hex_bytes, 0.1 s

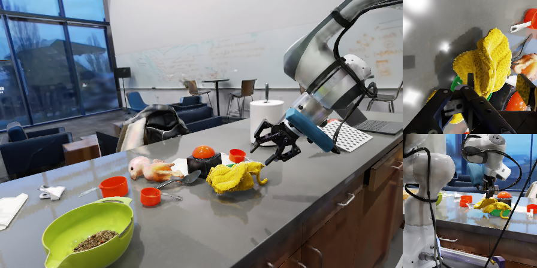R 159 262 678, -65 73 20, -73 -68 9, 56. Camera 404, -2 26 97, 100 6 0

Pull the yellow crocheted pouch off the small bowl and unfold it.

7E47F98167D37E98395DC
